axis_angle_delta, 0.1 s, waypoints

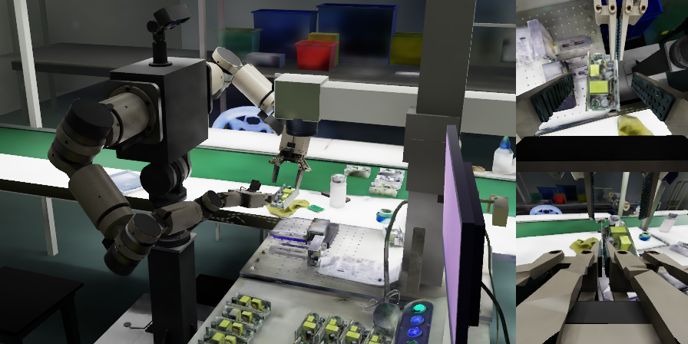R 349 14 124, 21 93 -30, 98 -21 1, 3. L 383 60 151, -9 -42 -90, -98 21 -1, 74. Camera 898 -1615 833, -32 88 -34, 94 34 0

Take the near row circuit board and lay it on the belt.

right position: -0.1 -0.5 2.2; rotation: -0.28 -0.94 -0.21 0.1; gripper: 0.0
left position: -0.1 -0.1 0.0; rotation: -0.08 -0.67 -0.74 0.3
